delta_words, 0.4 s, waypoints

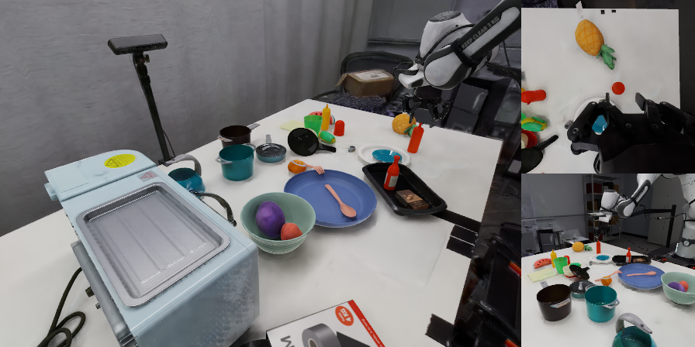R 548 369 892, 23 94 25, 75 0 -66, 61. Camera 492, -1 54 84, 100 2 0

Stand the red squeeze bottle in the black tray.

R right 9 down 52 away 17 tipaway 0 open 1
